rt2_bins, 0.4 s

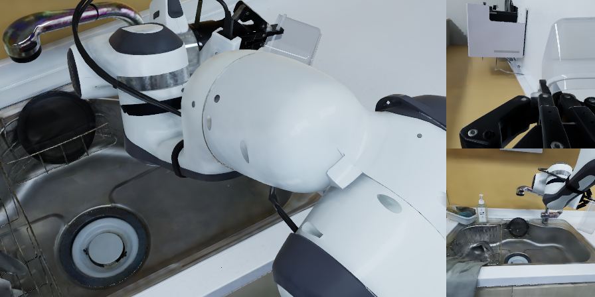R 645 -83 525, 0 -97 -23, -6 23 -97, 6. Camera 91 341 1153, 50 -30 -81, -51 -86 0

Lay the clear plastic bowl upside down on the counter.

0 131 99 126 119 183 136 254
